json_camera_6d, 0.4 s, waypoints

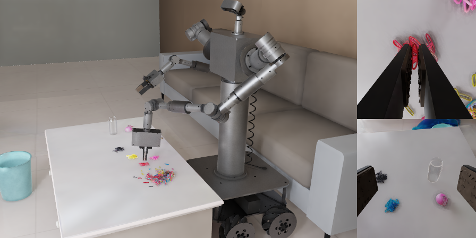R -239 -175 2241, -75 66 -6, -33 -29 90, 78. L -181 205 1928, -11 91 41, 99 6 14, 5. Camera 897, 0 -94 -34
{"right": {"position": [-0.239, -0.175, 2.241], "rotation": [-0.577, -0.694, -0.431, -0.326, -0.288, 0.900], "gripper": 0.078}, "left": {"position": [-0.181, 0.205, 1.928], "rotation": [-0.101, -0.421, 0.901, 0.989, 0.057, 0.137], "gripper": 0.005}}

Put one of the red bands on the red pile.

{"right": {"position": [-0.239, -0.175, 2.241], "rotation": [-0.577, -0.694, -0.431, -0.326, -0.288, 0.901], "gripper": 0.078}, "left": {"position": [-0.182, 0.212, 1.928], "rotation": [-0.106, -0.418, 0.902, 0.988, 0.057, 0.143], "gripper": 0.001}}
